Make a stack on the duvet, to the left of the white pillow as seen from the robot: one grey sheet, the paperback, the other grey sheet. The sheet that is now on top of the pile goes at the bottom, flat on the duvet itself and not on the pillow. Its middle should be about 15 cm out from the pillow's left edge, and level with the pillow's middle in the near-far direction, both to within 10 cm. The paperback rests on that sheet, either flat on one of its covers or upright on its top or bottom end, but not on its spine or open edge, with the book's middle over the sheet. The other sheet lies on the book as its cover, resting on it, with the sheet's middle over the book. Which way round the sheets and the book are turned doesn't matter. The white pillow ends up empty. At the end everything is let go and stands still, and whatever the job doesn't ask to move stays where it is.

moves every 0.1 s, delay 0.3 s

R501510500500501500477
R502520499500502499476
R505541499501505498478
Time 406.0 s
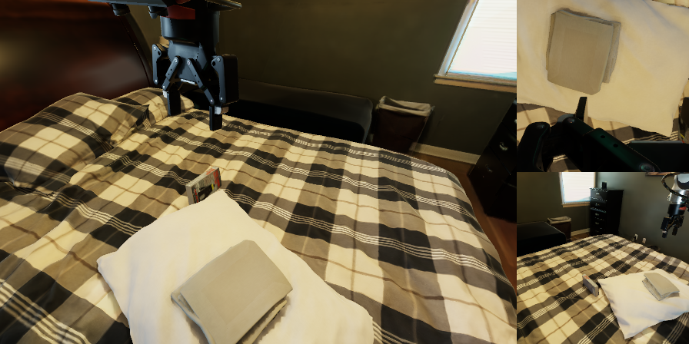C533 R475539341494600495418498557088e396456259

R507558498502507498489
R509573495502509497500
R510581493502510497500
R510584493502511497500
R510584493502512497500
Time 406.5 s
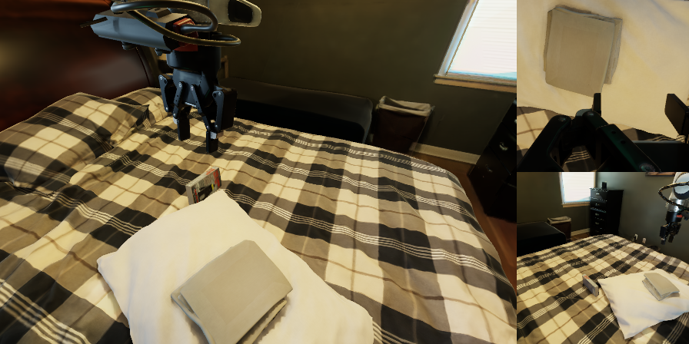C533 R476553341495600496420498560064e398457261

R509583494502511497500
R509582495502511498500
R509577496502510498500
R510572497502509498500
R510555498502507499500
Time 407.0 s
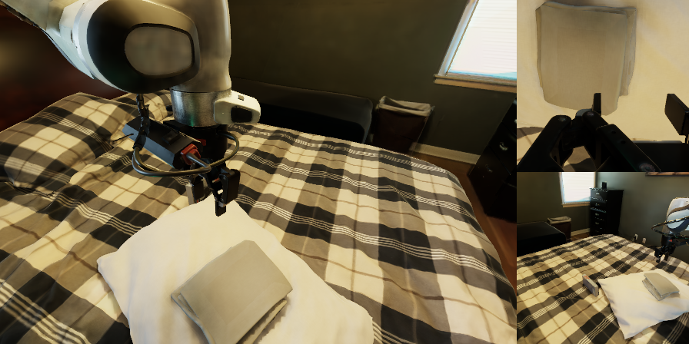C533 R479585339499600498427500569064e405458270

R509540499502505499500
R507521500502504500500
R506508500
R505500501
R505497501
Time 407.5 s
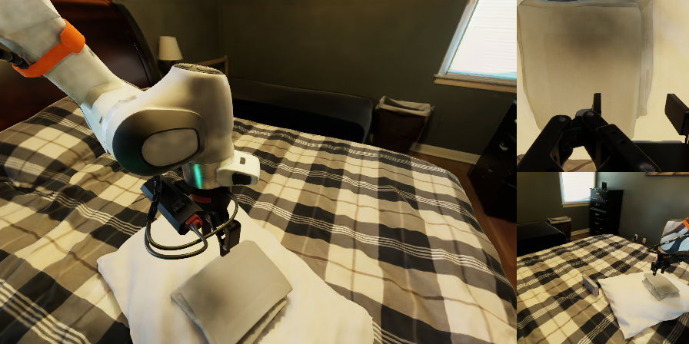C533 R481606337500600499432501574064e413463281

R505497501
R504497501
R504497501
R502498501
hold
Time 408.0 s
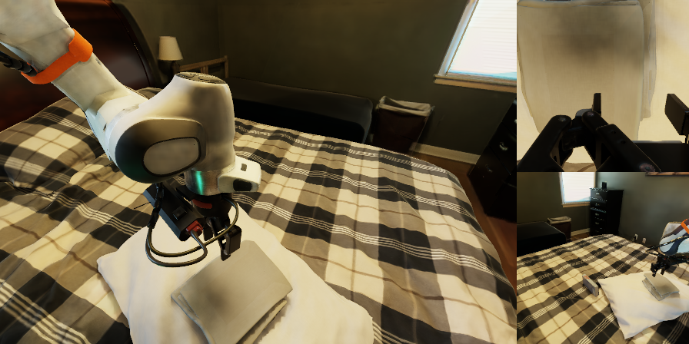C533 R482607337500600499434500575064e414463282

hold
hold
hold
hold
hold
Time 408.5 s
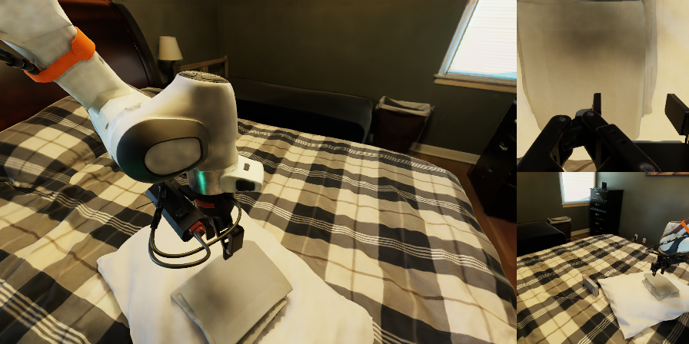C533 R482607338500600500434500575064e415463282

hold
R499507500500499500500
R499515500
R498529501500498500500
R498542500499497500500
R498549499499497500500
R499551499
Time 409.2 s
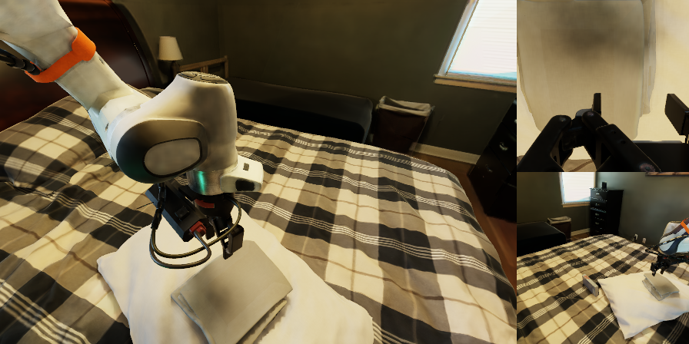C533 R482608338500600501433499574064e416464284

R500548499
R501543500
R503537501
R503533502
R503530502
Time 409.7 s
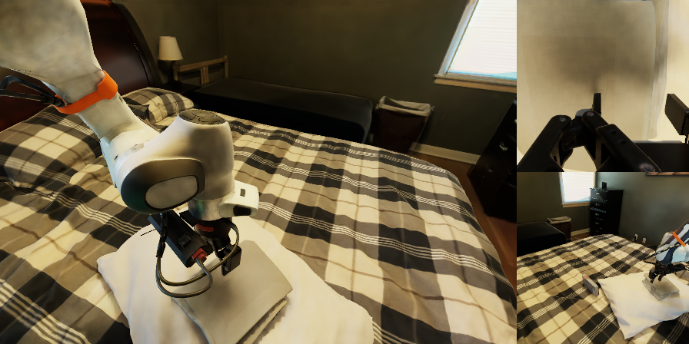C533 R480623338500600501431499572064e422470291

R503529501
R503525501
R503522501
R503518501499499500460
R503517501498499500460
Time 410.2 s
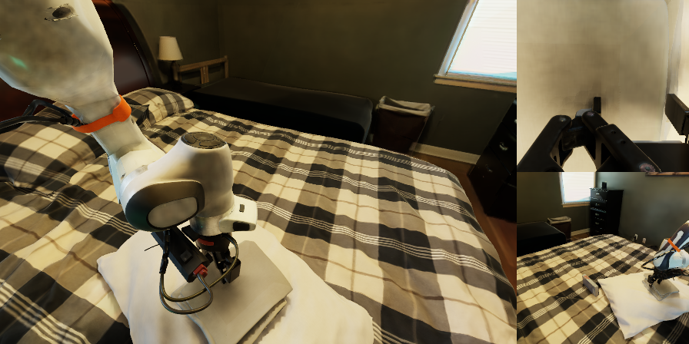C533 R480630338500600501431499573064e426474295

R502517500498499500460
R498518500498499501460
R497519499498499501460
R499519496497500501469
R500519495497500501473
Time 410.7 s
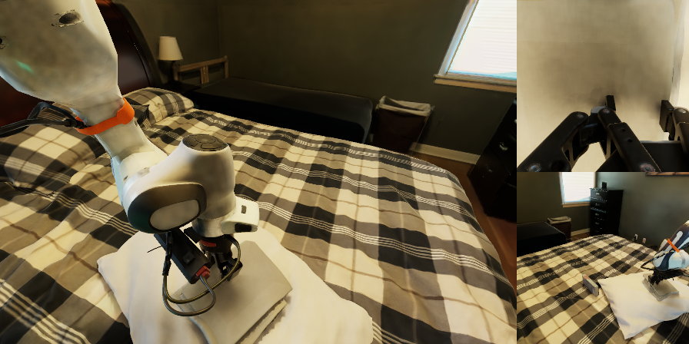C533 R481630339501600502431499572032e427474295

R500519495497500501473
R500519495497500501473
R500519495
R500519495
R500519495
R500519495
R500519495
R500519495
R500519495
R500519495
R500519495
R500519495
R500519495
R500519495
R500508495
R500497495
R496482498
R491470502
R481462510
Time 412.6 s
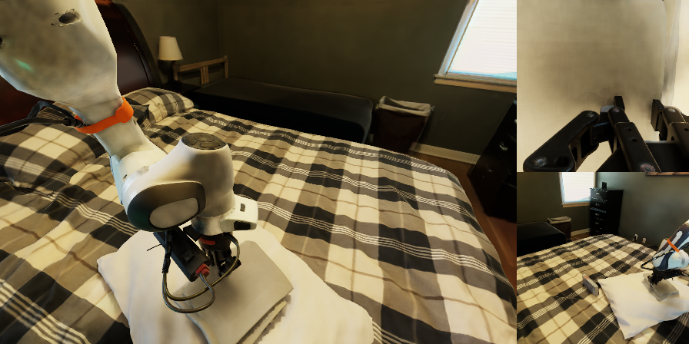C533 R481630339500600502431499572028e425473295

R471456518
R457461527
R446468532497502500490
R438480536497502499490
R435490539497502499490
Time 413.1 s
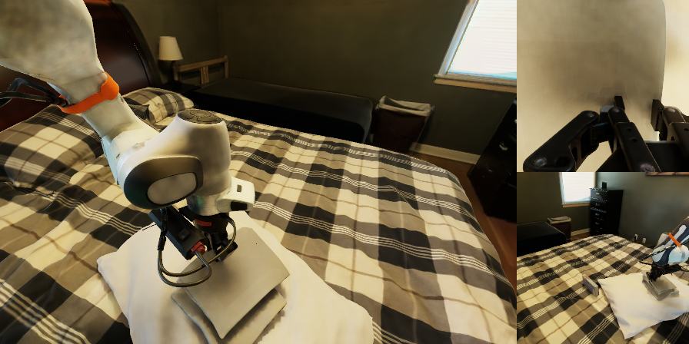C533 R476619346499600502430498571028e419469292

R434499541497502499490
R435504542497502500490
R437507544497503499490
R440509547497503499490
R442512550496503499490
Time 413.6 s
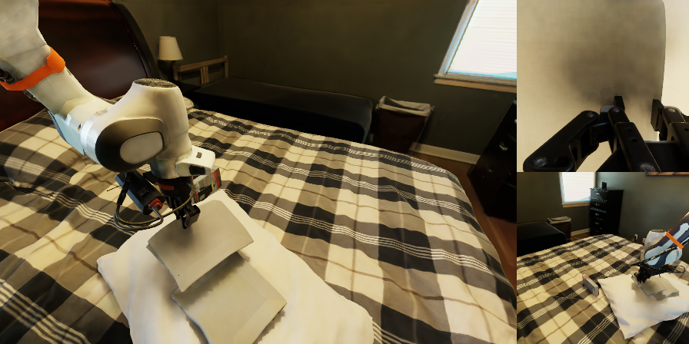C533 R452614364499600503430497571028e409466293

R443514551496502499490
R444515552496502498490
R444515553496502498490
R444516553496502498490
R444517554496502498490
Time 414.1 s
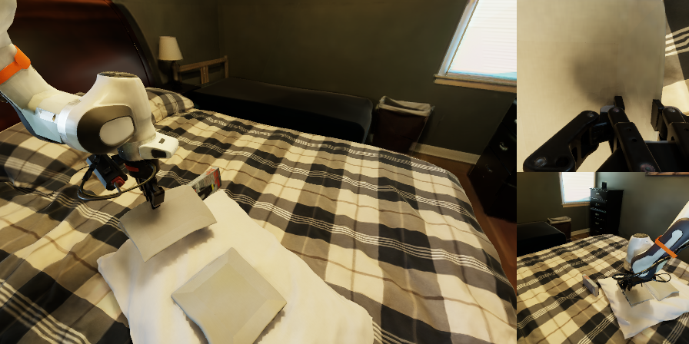C533 R427615383498600503430496572028e403469301

R446521552496502497490
R448525551496503497490
R452533548496503497490
R455538546497502497490
R461545542497502496490
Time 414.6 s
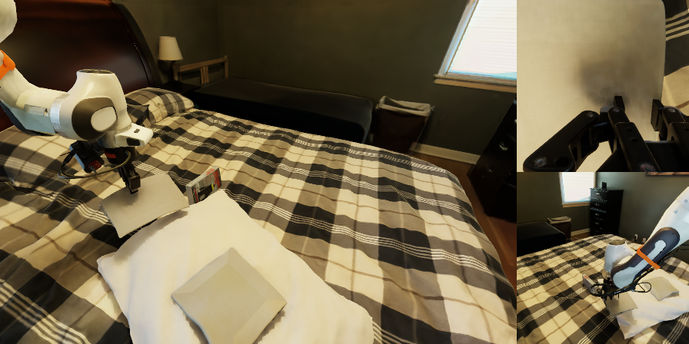C533 R404619402497600503431496572028e396477312

R465550539497502496490
R471554533497502496490
R477556529497502496490
R485555522497502496490
R490553516497501496490
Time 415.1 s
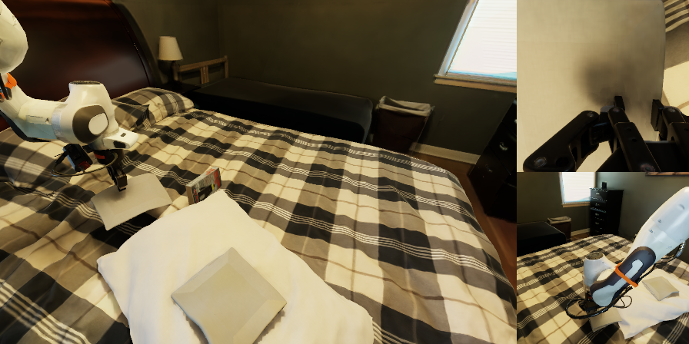C533 R387631416497600503431496573028e390490324

R496548511498501496490
R499544508498501496490
R500537506499501496490
R500531505500501496490
R500522504500501496490
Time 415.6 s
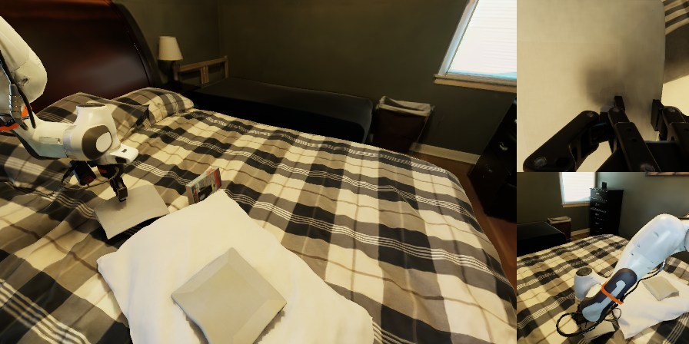C533 R382648421497600500432498573028e387504333

R500515503500501496490
R500508503500501496521
R500505502500501496521
R501506501500501496521
R501507499499501496514
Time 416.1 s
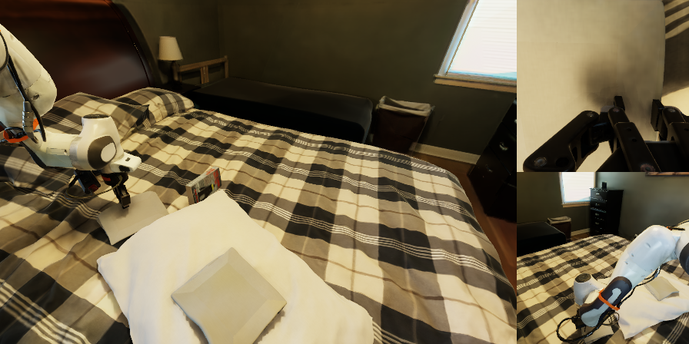C533 R382654422497600500432498573028e387510335

R502509496499501496500
R502509496499501496500
R502509496499501496500
R502508496499501497500
R501507497499500497500
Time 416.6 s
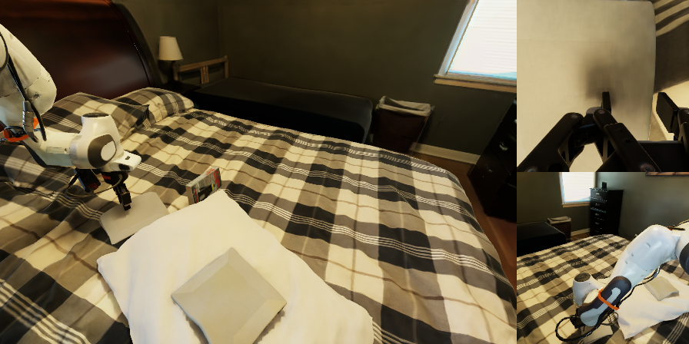C533 R382653423497600501432497573049e387510335

R501507497
R501506498
R501505498
R501504498
R501502498
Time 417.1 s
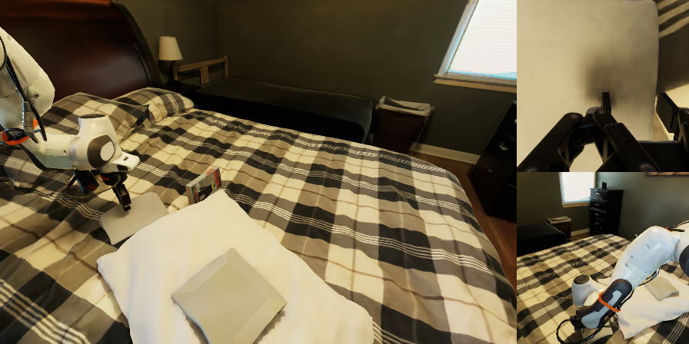C533 R382654423500600501432500573049e386510335

R501502498
R501501498
R501490498
R501479498
R509462500
R516446503500499500500
R528433505500496500526
R535425505500494500526
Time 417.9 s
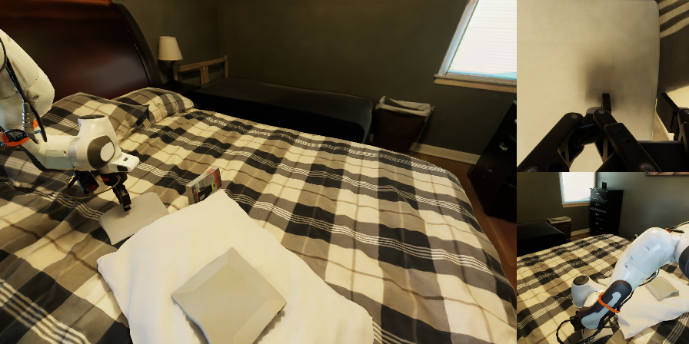C533 R382653423501600500432500574049e386509335

R547425506500491501524
R556428508500488501514
R564438510500486500500
R568447513501485500500
R570459518501485500500
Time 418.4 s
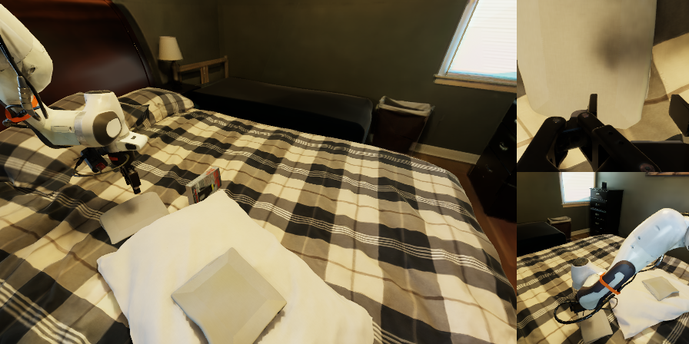C533 R396633429503600502430500571076e391501331

R572467522501484500500
R573474525501485501500
R573480529502486501500
R569485531502487502500
R564488532502488502500
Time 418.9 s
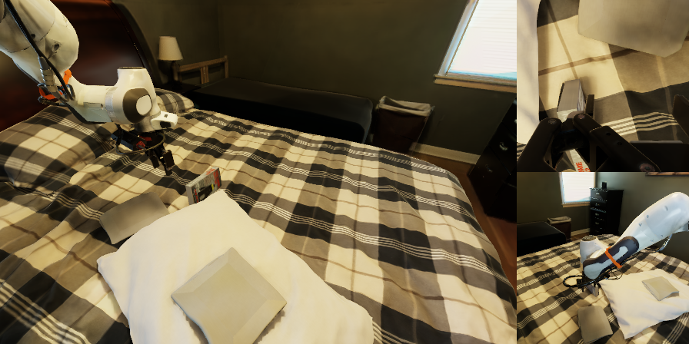C533 R425619434506600504420502560076e402498329

R548490528501491502500
R534490525501493502500
R516491519501494503500
R505491515501495503500
R499490511501496503500
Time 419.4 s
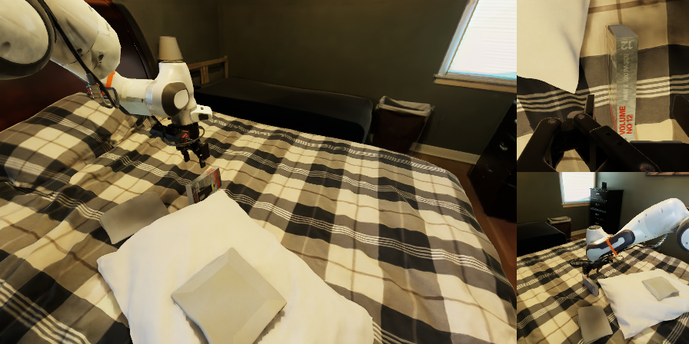C533 R451617442506600505415503553076e412507331

R498489508501496503500
R498489506501496503500
R498488505501496503500
R499490504501497502500
R499493502
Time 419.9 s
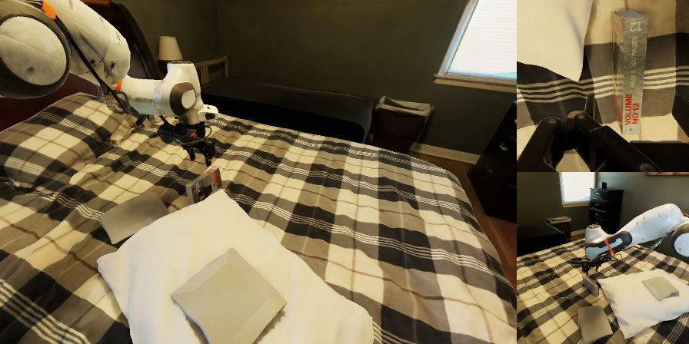C533 R451617444506600505414502552076e414511332

R499497500
R498499499
R498500498
R498500498
R498500498
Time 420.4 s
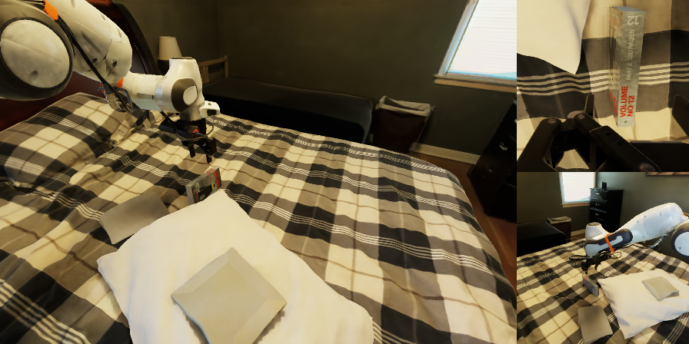C533 R452615445504600506413501549076e415511332

R498500498
R498500498
R499500498
R499499498
hold
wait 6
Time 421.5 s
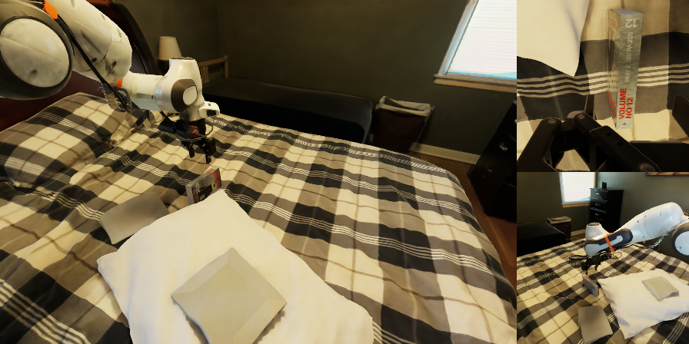C533 R451615445504600506413500550076e415511332

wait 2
R500510503
R500519505
R500534508502500499500
R500547511
R501554513
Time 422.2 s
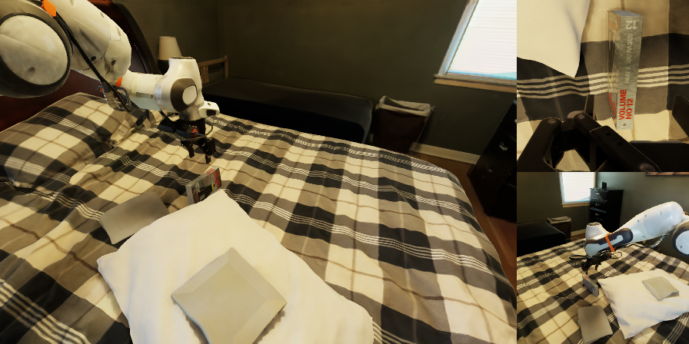C533 R451615444504600506413500550076e415512332

R502556514
R504550516
R505544517503500499500
R506534517503500498500
R505527516503500499500
